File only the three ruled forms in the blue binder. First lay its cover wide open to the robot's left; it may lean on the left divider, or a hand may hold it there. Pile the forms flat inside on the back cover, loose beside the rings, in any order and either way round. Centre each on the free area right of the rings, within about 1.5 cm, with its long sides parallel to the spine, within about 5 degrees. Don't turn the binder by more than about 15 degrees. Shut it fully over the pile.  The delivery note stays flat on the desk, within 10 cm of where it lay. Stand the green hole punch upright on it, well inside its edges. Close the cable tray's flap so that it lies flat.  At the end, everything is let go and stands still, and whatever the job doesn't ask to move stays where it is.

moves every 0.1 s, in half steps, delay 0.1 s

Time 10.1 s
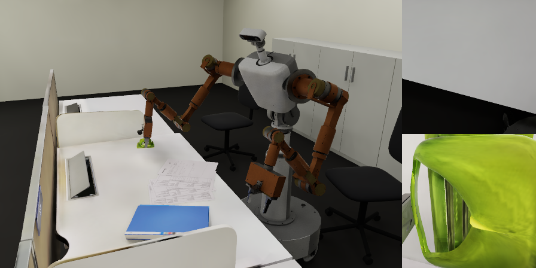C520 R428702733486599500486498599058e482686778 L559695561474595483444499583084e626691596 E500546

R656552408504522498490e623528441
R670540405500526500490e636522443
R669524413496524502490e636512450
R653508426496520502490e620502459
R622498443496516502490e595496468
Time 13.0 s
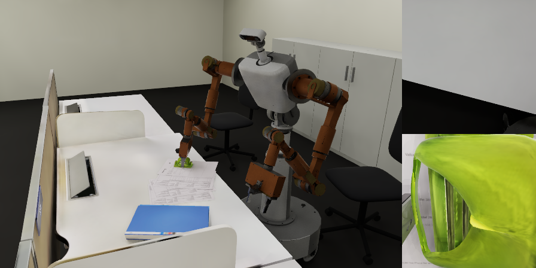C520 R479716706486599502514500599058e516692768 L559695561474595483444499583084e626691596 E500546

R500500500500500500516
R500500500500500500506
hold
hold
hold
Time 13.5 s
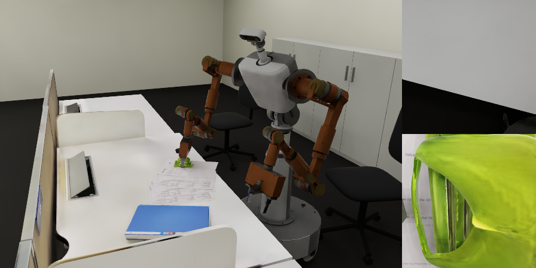C520 R479716706486599502514500599074e516692767 L559695561474595483444499583084e626691596 E500546

R500480500
R500460500
R498452499
R500452500
R457446502499492516510
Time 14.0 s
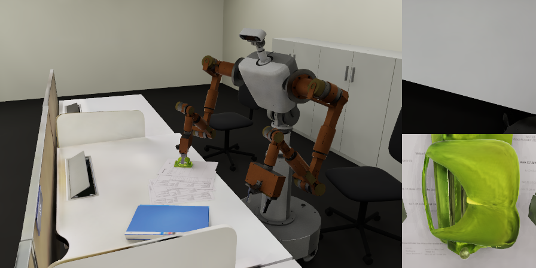C520 R479708706487599502514500599074e511690765 L559695561474595483444499583084e626691596 E500546

R419440505496486531510e423494505
R402438508497486537500e418492514
R402438508498486535500
R405436507495486535500
R405436507497486537500
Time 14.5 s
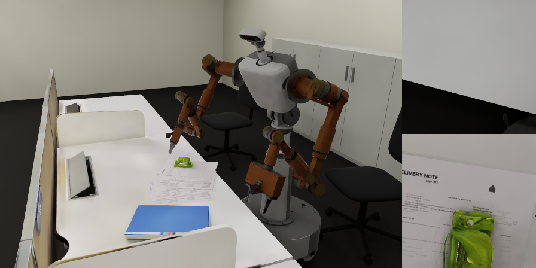C520 R459693708461592496501505600083e497689766 L559695561474595483444499583084e626691596 E500546

R445464506498492520500
R483490503e502500501
Re513502495
hold
R495500497e497500501
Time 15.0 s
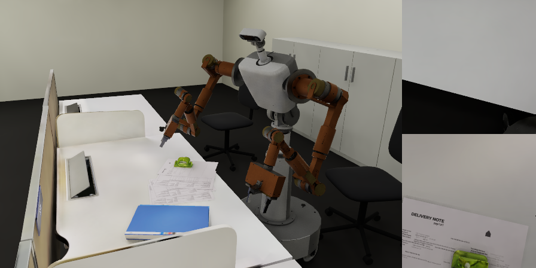C520 R449686708450586492496506600083e490687769 L559695561474595483444499583084e626691596 E500546

R480504494502498504500e492498504
R460508487502496508500e489500509
R440510481500494510500e483498515
R423514478501494513500e475496519
R408518475500492514500e469496524
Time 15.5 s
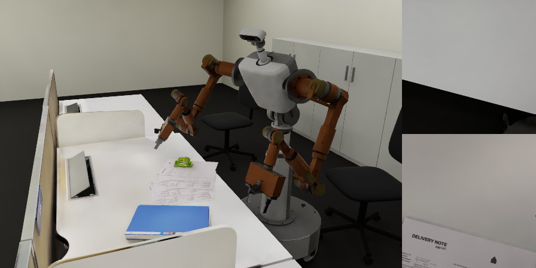C520 R439688705445583491492505600083e487687771 L559695561474595483444499583084e626691596 E500546

R395522476500490517500e466494528
R384524478500490517500e464494531
R376526483500490517500e460490533
R371528486499490519500e458488537
R366528493499490519500e457488538
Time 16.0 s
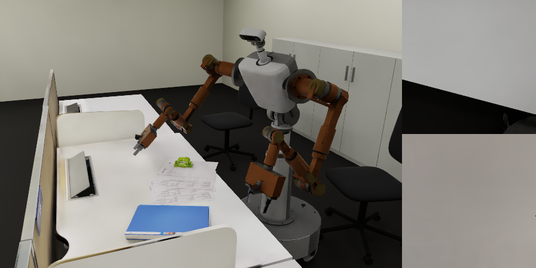C520 R406696698432572484481504598083e476685780 L559695561474595483444499583084e626691596 E500546

R364526501499490519500e457486541
R362524510498490520500e457484541
R364522521498490520500e460482543
R370518530498492518500e462482542
R376514536498494518500e464480538
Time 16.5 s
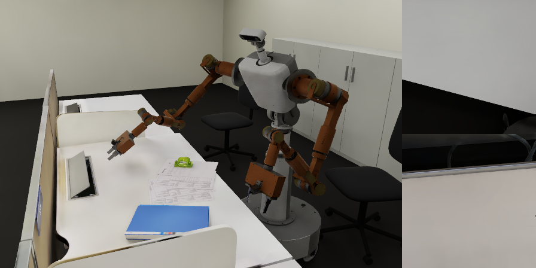C520 R370702701423559476472502596083e465681790 L559695561474595483444499583084e626691596 E500546

R383510543498494518500e467480538
R392506547496496517500e469480537
R404502551497498515500e472482534
R418498548497498515500e477482530
R431496544498498513500e482486526
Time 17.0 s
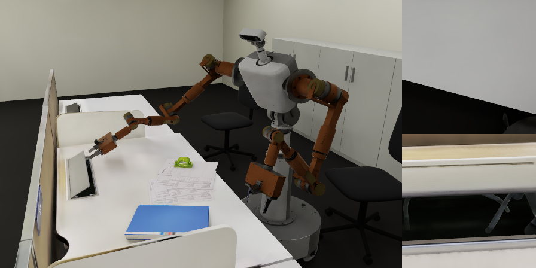C520 R345703711416547472468501595083e458676798 L559695561474595483444499583084e626691596 E500546

R445496537499498509500e486488520
R461496529500498507500e490492515
R478496519e496496509
R494498505e499498504
hold
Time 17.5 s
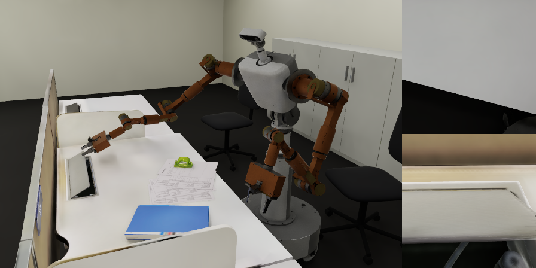C520 R334702718414541470467499594083e455674802 L559695561474595483444499583084e626691596 E500546

hold
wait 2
R499520497
R499538497
R499546497
R501546496499500502500
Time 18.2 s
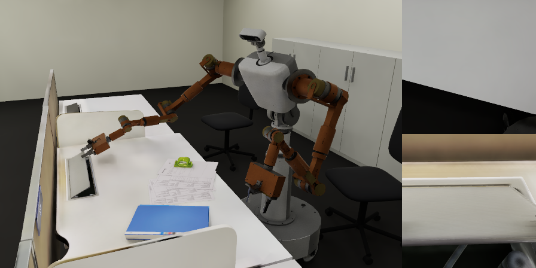C520 R334708718414540470467500594083e456674801 L559695561474595483444499583084e626691596 E500546

R502546497e520514478
R502544497
R527504514
R553462532
R562450540
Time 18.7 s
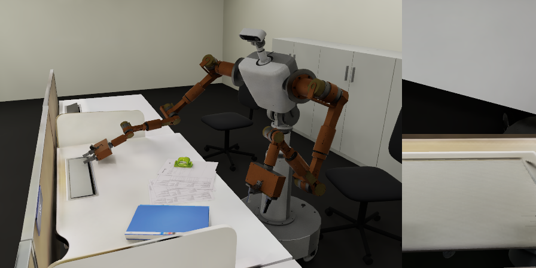C520 R339711719414539469466500594083e461678803 L559695561474595483444499583084e626691596 E500546

R561450542
R561448542
R561448542
R536470525e522506532
R509494508e513506506
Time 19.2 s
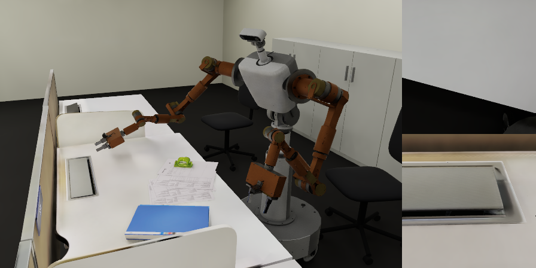C520 R353698729413539469466500594083e467680817 L559695561474595483444499583084e627691596 E500546

hold
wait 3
L498500496e501500498
L492502490496502502500e505500496
L485500480489504505500e512498494
L480500469485506504500e518498488
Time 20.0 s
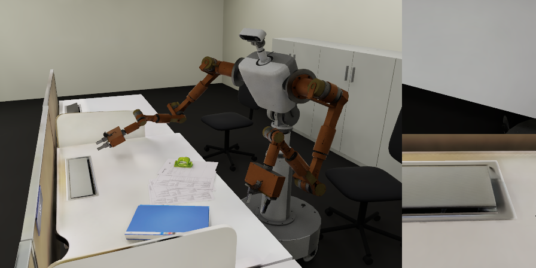C520 R353699729413540470467500594083e468681818 L557695560472594481444500583084e627691595 E500546

L472500459481508506500e521496483
L467498453475512507500e528494480
L462496449471514507500e533494477
L460492446468518507500e536492476
L457490443465520508500e540490474
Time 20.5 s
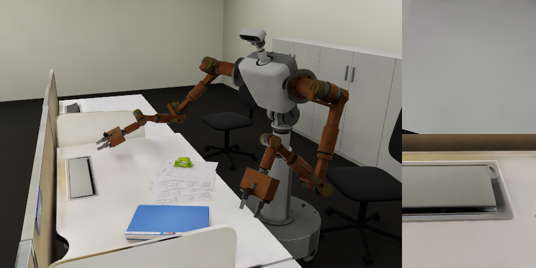C520 R353699729413540470467500594083e468681818 L548694548463586465453515587084e634689590 E500546

L453488445463524508500e543488473
L452486450459528506500e545486473
L451486459456530504500e546484471
L449486468456532504500e548480470
L449488479456536501500e548480470
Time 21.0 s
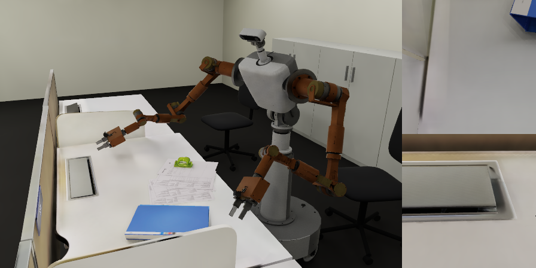C520 R353699729413540470467500594083e468681818 L533690535444564447475549584084e646685583 E500546

L450488492456540501500e546478471
L452494506457542499500e546476471
L458500519457542499500e545474473
L463506533458544498500e543474473
L468514543462544496500e539474476
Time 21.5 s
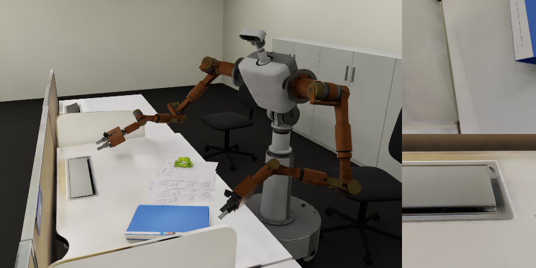C520 R353699729413540470467500594083e468681818 L521688537425544450501577564084e657680576 E500546

L475522551465544495500e536474476
L483528556467542494500e534474479
L492532560472540495500e531476480
L498532559476538496500e527476482
L503532556479534495500e523480484
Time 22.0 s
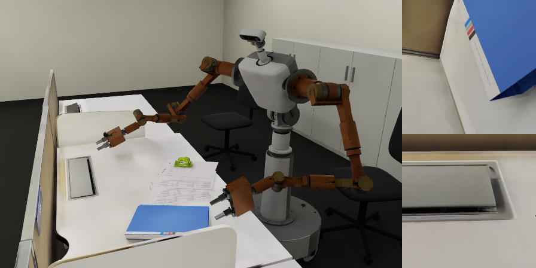C520 R353699729413540470467500594083e468681818 L516695553410534473525592530084e666673570 E500546

L508530549482528495500e518482488
L509526540486522495500e514486490
L507520529491516499500e510490492
L505512518496510499500e506494495
L503506507e501498498
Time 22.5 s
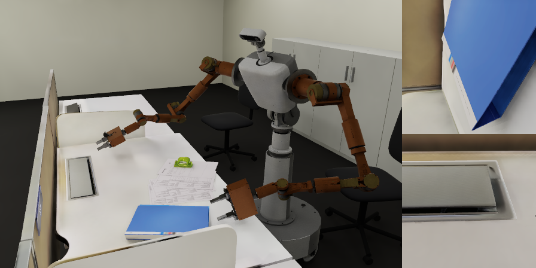C520 R353699729413540470467500594083e468681818 L517700562407534486531594515084e670670568 E500546

hold
hold
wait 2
L483508496e483508500
L455526491500498500500e454522507
L447526492e445526509
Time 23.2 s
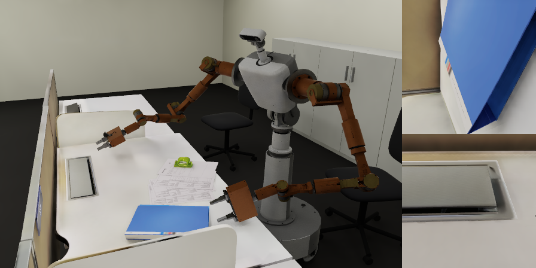C520 R353699729413540470467500594083e468681818 L516703562407534486533594514084e669670568 E500546

L470510498e469514506
L491500499
hold
hold
hold
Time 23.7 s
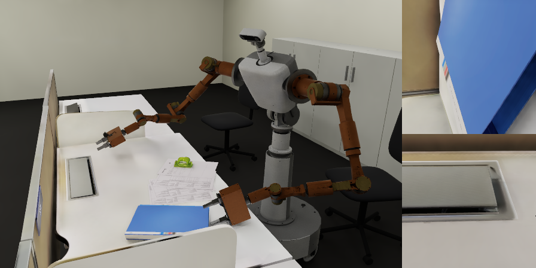C520 R353699729413540470467500594083e468681818 L510705561407534486532594514084e662673569 E500546

L492502502
L484502501498498499500
L480502501
L480502501
L480502501
L480502501
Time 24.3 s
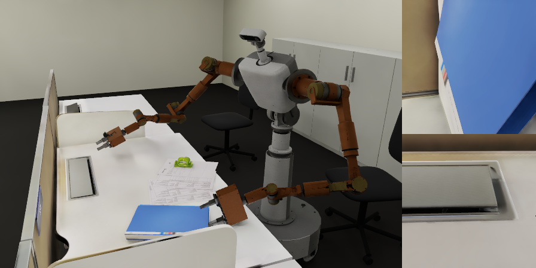C520 R353699729413540469467500594083e468681818 L506706561407534485532594514084e659675571 E500546

L490490500500498507500
L502480501501496516500
L508480503503496517500
L508480503501496516500
L507476500502494518500
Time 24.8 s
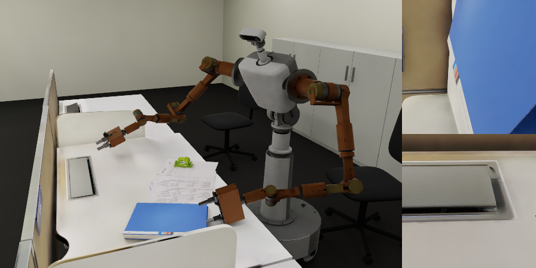C520 R353699729413540470467500594083e468681818 L505702561405525483523596515084e659681580 E500546

L507476500504494519500
L507478500513494516476
L507478497521494515476
L505480493528494512464
L503486492533496508470
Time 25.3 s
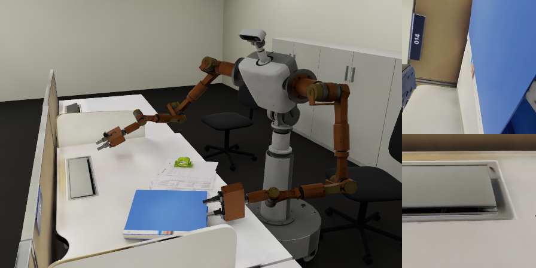C520 R353699729413540470467500594083e468681818 L507696560403513479506595530044e660688594 E500546

L501488491535498505465
L501488488535498505473
L501484481535500502482
L500482476536500501489
L498476467536500501500
